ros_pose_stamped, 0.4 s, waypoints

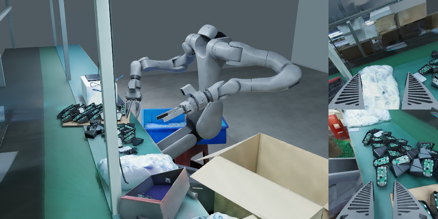R 392 -225 59, 28 58 -77, 90 -44 0, 53. L 370 260 220, 94 1 -33, -9 -95 -29, 119. Camera 883 1682 818, -33 -88 -34, -94 35 0
right_pose: {position: {x: 0.3916, y: -0.2248, z: 0.0595}, orientation: {x: -0.798, y: -0.498, z: -0.288, w: 0.181}}
right_gripper: {position: 0.0532}
left_pose: {position: {x: 0.3697, y: 0.2601, z: 0.2197}, orientation: {x: -0.805, y: 0.123, z: -0.572, w: 0.094}}
left_gripper: {position: 0.1192}

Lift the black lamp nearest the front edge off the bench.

right_pose: {position: {x: 0.3999, y: -0.1973, z: 0.0297}, orientation: {x: -0.798, y: -0.495, z: -0.292, w: 0.181}}
right_gripper: {position: 0.0543}
